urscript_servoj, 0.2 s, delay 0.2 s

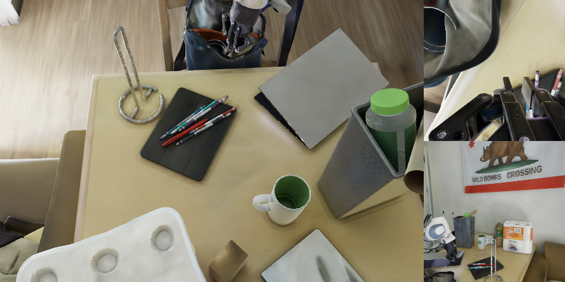R joints 35 18 -25 -134 -19 159 76, 551 69 119, 21 -20 -96, 76 65 3, 19. Camera 1281 112 974, -45 -6 -89, -14 99 0
servoj([0.6041, 0.3145, -0.4352, -2.3396, -0.3348, 2.7815, 1.3333])
rq_move(200)

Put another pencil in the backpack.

servoj([0.5302, 0.5489, -0.3978, -2.0970, -0.3222, 2.8022, 1.2623])
